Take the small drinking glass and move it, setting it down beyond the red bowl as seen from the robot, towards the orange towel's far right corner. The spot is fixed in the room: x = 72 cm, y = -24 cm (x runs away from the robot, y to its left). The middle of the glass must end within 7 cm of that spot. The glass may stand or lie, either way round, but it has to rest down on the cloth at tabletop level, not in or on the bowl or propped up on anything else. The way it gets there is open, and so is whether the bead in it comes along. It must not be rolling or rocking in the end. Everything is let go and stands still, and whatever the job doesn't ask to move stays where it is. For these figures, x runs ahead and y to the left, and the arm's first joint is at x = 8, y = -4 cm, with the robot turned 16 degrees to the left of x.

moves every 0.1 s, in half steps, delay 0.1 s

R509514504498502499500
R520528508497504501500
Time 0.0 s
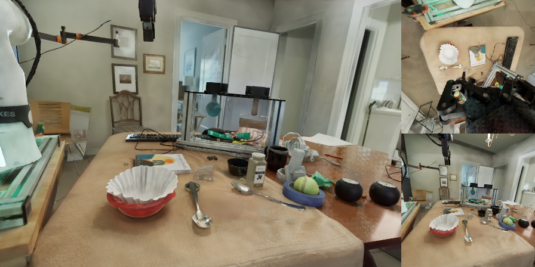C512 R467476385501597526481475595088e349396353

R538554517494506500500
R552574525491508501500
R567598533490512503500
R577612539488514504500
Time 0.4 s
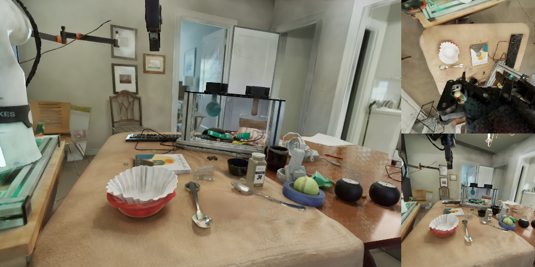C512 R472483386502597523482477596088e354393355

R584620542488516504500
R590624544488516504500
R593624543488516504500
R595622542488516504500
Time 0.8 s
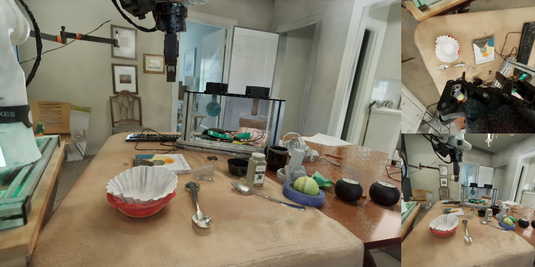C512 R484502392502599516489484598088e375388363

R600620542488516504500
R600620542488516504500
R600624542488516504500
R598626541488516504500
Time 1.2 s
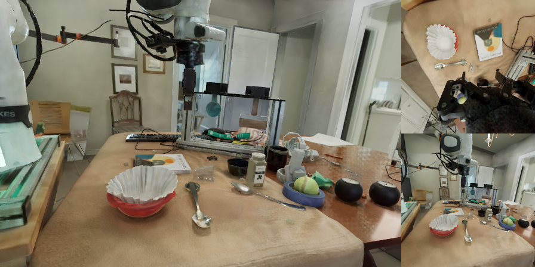C512 R495520397501600510496490599088e397390373

R592632539486518503500
R589636537486518503500
R574628531488516502500
R562618527491514501500
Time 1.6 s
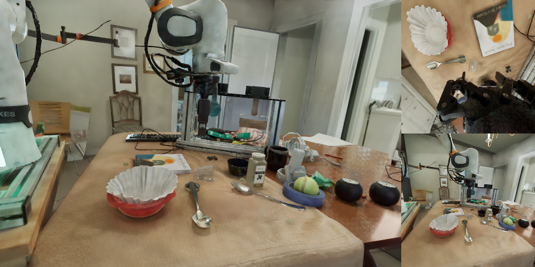C512 R504536401500600503502497600088e415396382

R546596518494510500500
R533574513496508499500
R524542510499506497500
R518518509
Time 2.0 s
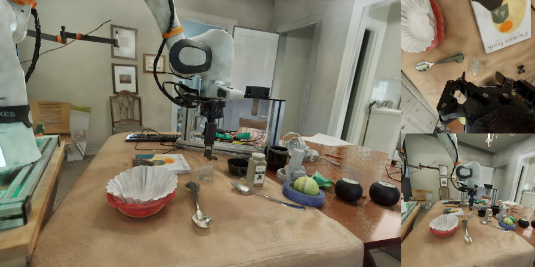C512 R509551403499600499505501600088e427404389

R513502510
R512496509
R508496507
R504498506
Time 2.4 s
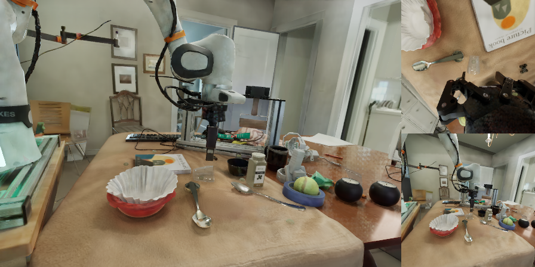C512 R511553403499600499506501600088e429406390

R500500504
hold
hold
hold
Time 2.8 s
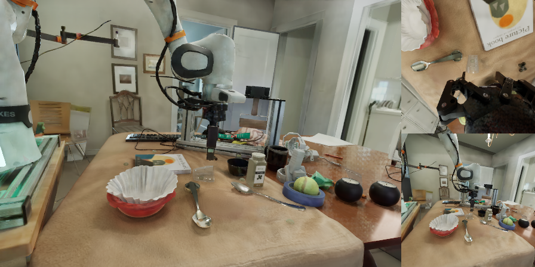C512 R511552404500600500507500600088e429406390

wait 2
R498524488
R497542480500504500500
R495556474
R494546476
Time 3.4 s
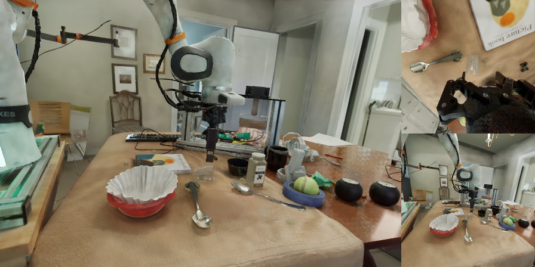C512 R511556403500600500510500600088e431407391

R497542481
R499534491
R500530494
R501526496
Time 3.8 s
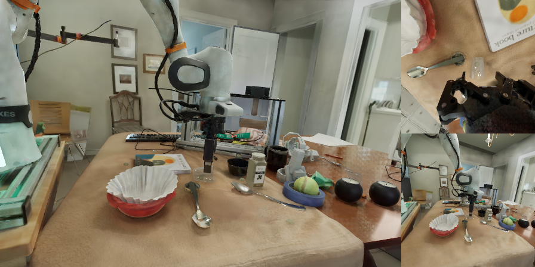C512 R510562401500600499511501599088e434410391

R504524495
R504522495
R506522496
R506522496
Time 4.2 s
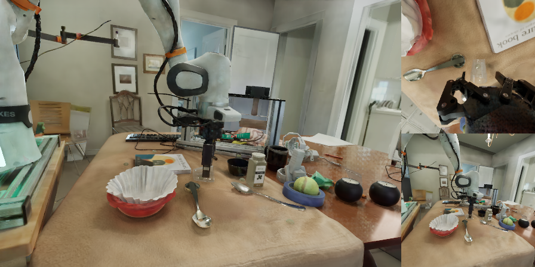C512 R510565401500600499512501599088e436412392

R508518497
R508512497
R508506497
R507502498
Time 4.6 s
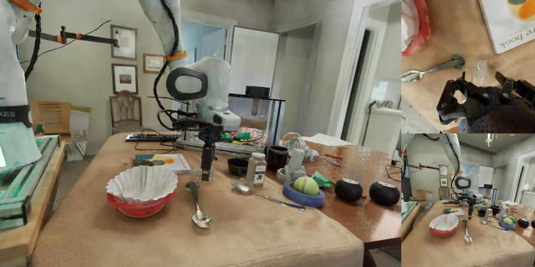C512 R510567400500600499512501599088e437413392

R507502498
R507502498
R505502498
hold
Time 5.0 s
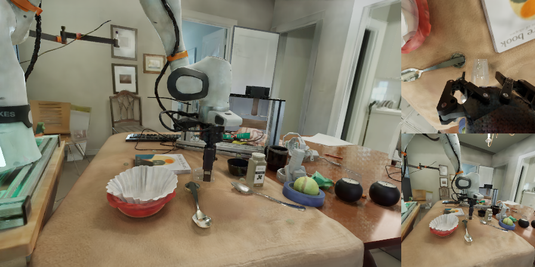C512 R511567400500600500510500600088e438414391

hold
hold
R497500503
hold
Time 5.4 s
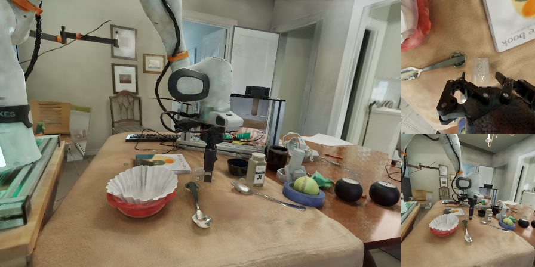C512 R511568400500600500509500600088e438414391

hold
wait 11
R498498499499502502460
R498498499500502500460
R500498500500502500460
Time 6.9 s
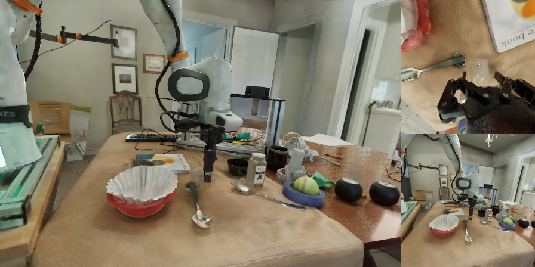C512 R511568400500600500509500600074e438414391

R501498498500502500460
R501498498500502500460
R501498498500502500460
R501498498500500500460
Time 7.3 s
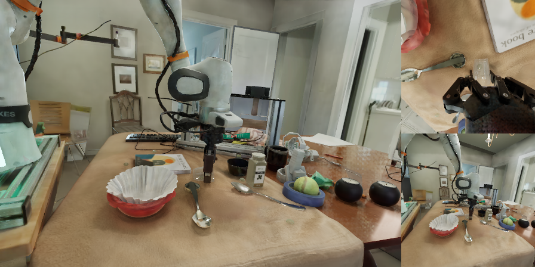C512 R511568400500600500509500600050e438414391

R501498498500500500460
R501498498500500500460
hold
hold
hold
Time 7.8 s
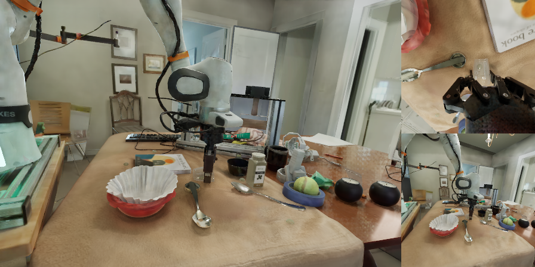C512 R511568400500600500510500600050e438414391

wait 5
R502482501
R503468499
R504444495
R506424490
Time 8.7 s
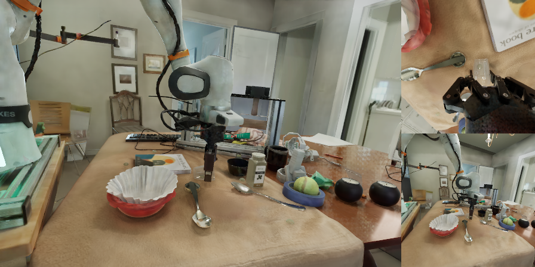C512 R511566400500600500510500600050e437413391

R517416472
R526412456
R542428431
R559446411
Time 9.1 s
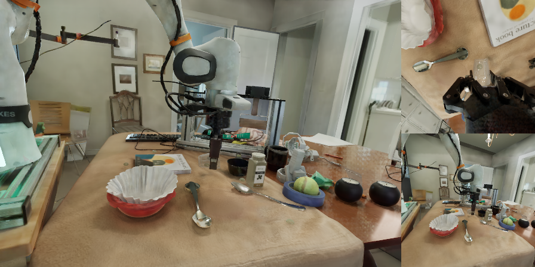C512 R515553396500600501512499599050e433408387

R574470396
R583490389
R588504386497494501490
R593516391497494501490
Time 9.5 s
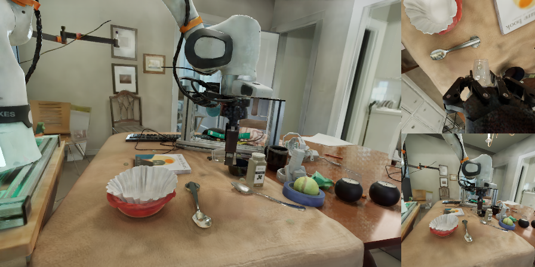C512 R525546380500600501513499599050e434408382

R596532394497492501490
R597544396497492501490
R587566410498492499490
R577582425500494500490
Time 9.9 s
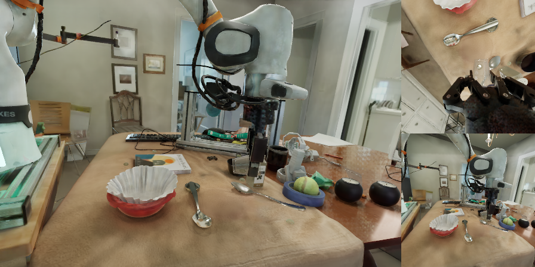C512 R537548364500600500513500599050e441414377

R557596454500494500490
R542602476502494501490
R531592493502494501490
R525580501503494499490
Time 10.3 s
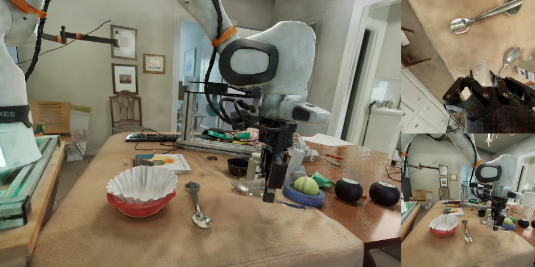C512 R542559357498600499512501599050e448423375

R523562501501494496490
R522550500502494494490
R520536499503496493490
R520528497503496493490
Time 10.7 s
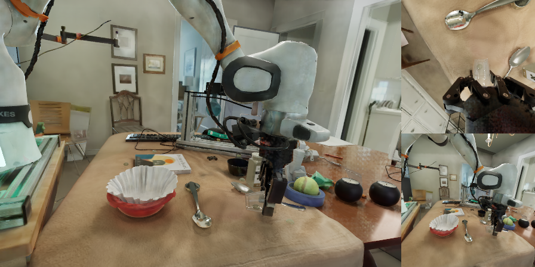C512 R542564358497600499512502599050e451428375

R519522497503496493490
R518520498503494493490
R516522498503494493490
R513522499502496494490
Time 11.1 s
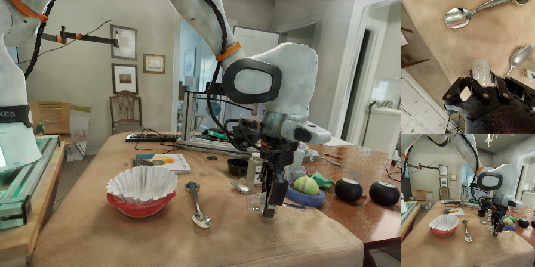C512 R543565358497600499512501599050e452429375

R512520498501496496490
R508514497
R506508500
R504502501
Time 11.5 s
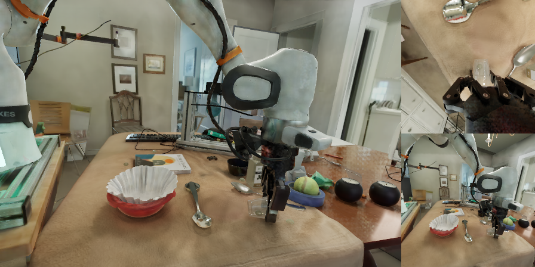C512 R544568357499600500510500600050e453430374

hold
hold
hold
hold
R498498499500500500538
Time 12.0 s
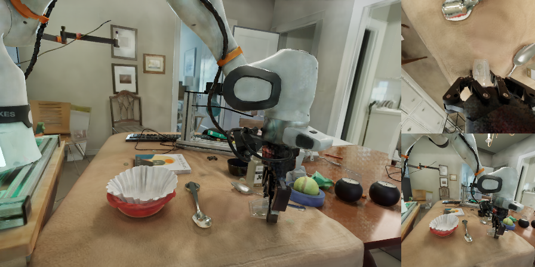C512 R545568357499600500509500600050e453431374

R498498499500500500538
R498498499500500500538
R498498499500500500530
R498498499500500500520
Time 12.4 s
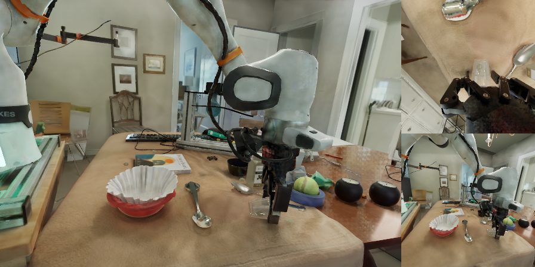C512 R545568357499600500509500600072e453431374

R498498499500500500511
hold
hold
hold
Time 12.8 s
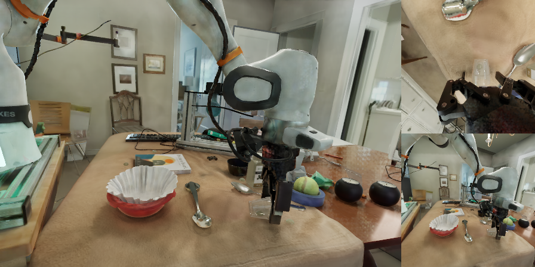C512 R545568357499600500509500600088e453430374

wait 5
R490454498
R484410498
R474368496
R461342495
R455378499
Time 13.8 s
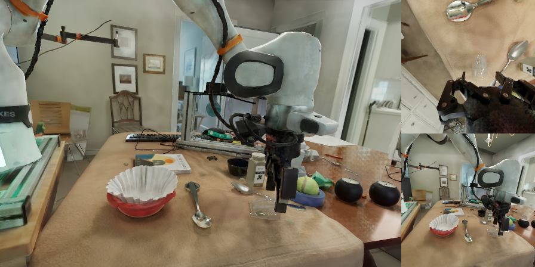C512 R547558357502600501510499599088e450425373

R456424502497500507500
R459470501497500507500
R466500499494500509500
R473508498494498509500
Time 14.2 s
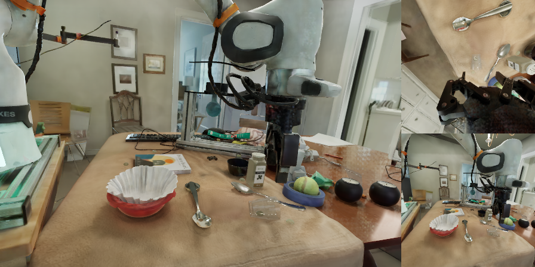C512 R544544357503600502510497599088e443416373

R480504496495498507500
R486498497496500505500
R492496499
R496494499
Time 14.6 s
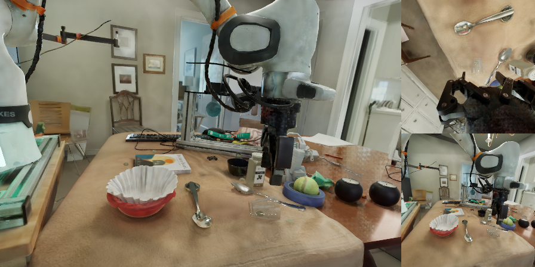C512 R541546357501600501509499600088e443416374

R497494501
R499494502
R500496500
hold
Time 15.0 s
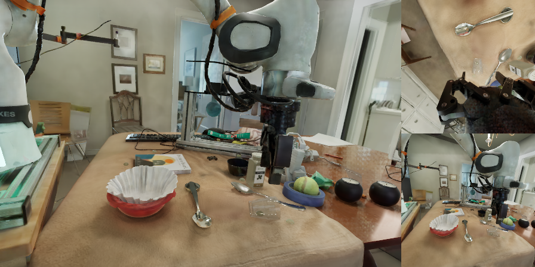C512 R541545356500600500509500600088e443416374

hold
hold
hold
hold
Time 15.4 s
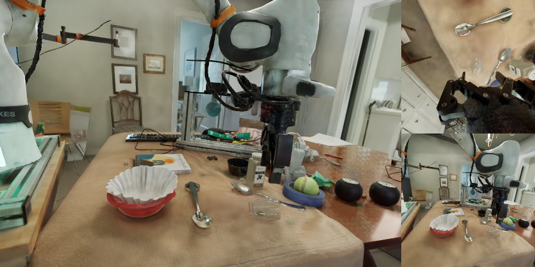C512 R541545356500600500510500600088e443415374

hold
hold
hold
hold
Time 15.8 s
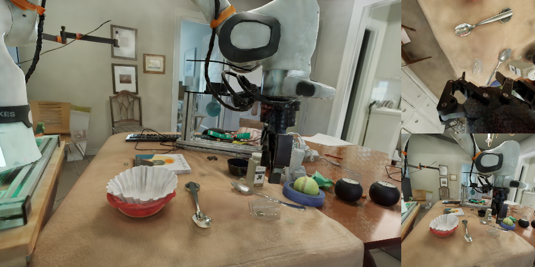C512 R541545356500600500510500600088e443415374

hold
hold
hold
hold
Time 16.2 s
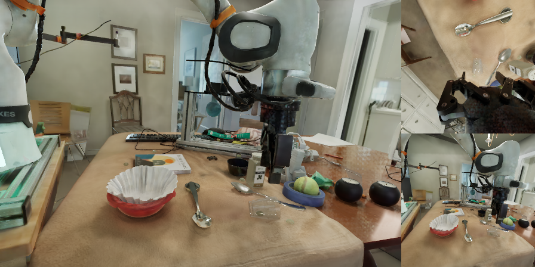C512 R541545356500600500510500600088e443415374

done
